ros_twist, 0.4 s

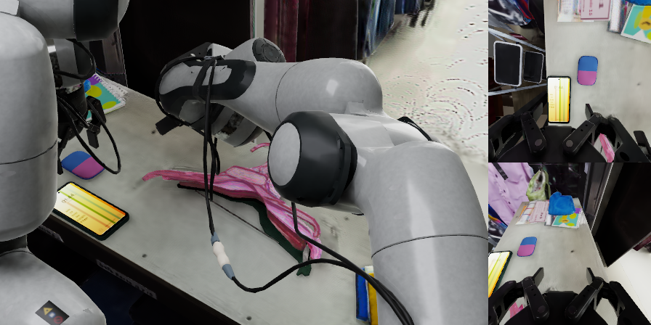R 650 388 92, 22 66 -71, 95 -32 -1, 90. L 453 497 103, 1 1 -100, 97 -22 0, 89. Camera -291 -157 898, 70 29 -65, 38 -92 0

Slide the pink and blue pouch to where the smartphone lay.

right_twist: {linear: {x: 0.000, y: 0.000, z: 0.000}, angular: {x: 0.00, y: 0.00, z: 0.00}}
right_gripper: {position: 0.090}
left_twist: {linear: {x: 0.099, y: 0.077, z: -0.071}, angular: {x: -0.01, y: 0.02, z: -0.03}}
left_gripper: {position: 0.090}
